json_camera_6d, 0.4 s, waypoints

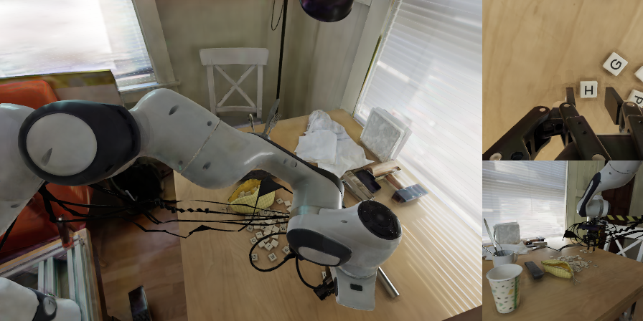R 230 334 613, 3 71 70, 83 -41 38, 37. Camera 705, -3 -71 -71
{"arm": {"position": [0.230, 0.334, 0.613], "rotation": [-0.560, -0.570, 0.601, 0.828, -0.415, 0.378], "gripper": 0.037}}

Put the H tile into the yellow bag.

{"arm": {"position": [0.230, 0.344, 0.628], "rotation": [-0.599, -0.554, 0.579, 0.800, -0.440, 0.408], "gripper": 0.037}}
